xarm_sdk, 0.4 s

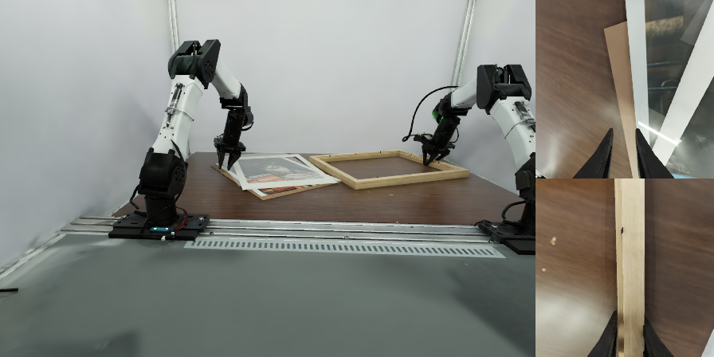R 559 -438 15, 32 9 -94, 33 -94 2, 26. L 400 342 30, 4 26 -96, 41 -88 -23, 29. Camera -560 130 303, 95 6 -31, 6 -100 0
right.set_servo_cartesian([559.0, -438.2, 14.5, 178.8, -19.7, 19.6])
right.set_gripper_position(235)
left.set_servo_cartesian([400.5, 341.6, 30.0, -166.8, -8.2, 23.0])
left.set_gripper_position(261)

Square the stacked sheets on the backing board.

right.set_servo_cartesian([557.7, -448.2, 13.6, 179.4, -19.4, 16.3])
right.set_gripper_position(110)
left.set_servo_cartesian([389.7, 360.1, 52.0, -164.8, -8.7, 24.2])
left.set_gripper_position(270)
